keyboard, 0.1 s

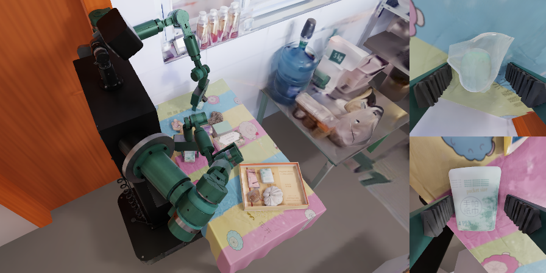R -76 1208 748, 1 100 6, 100 -1 -1, 71. L -48 1207 1106, -17 98 7, -39 0 -92, 75. Camera 1230, 0 81 58, 100 0 0

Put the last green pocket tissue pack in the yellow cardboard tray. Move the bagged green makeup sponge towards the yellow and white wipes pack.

R> x40 L> x40
